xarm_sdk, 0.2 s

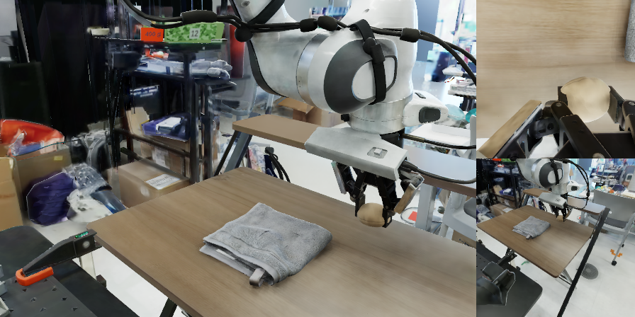R 731 -73 78, 20 3 -98, -3 100 2, 43. Camera 149 -350 400, 66 67 -35, 71 -70 0
arm.set_servo_cartesian([731.2, -73.1, 78.3, 178.6, 11.4, -178.5])
arm.set_gripper_position(414)

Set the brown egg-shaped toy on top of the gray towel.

arm.set_servo_cartesian([689.7, -38.5, 90.9, 179.9, 11.5, -180.1])
arm.set_gripper_position(28)
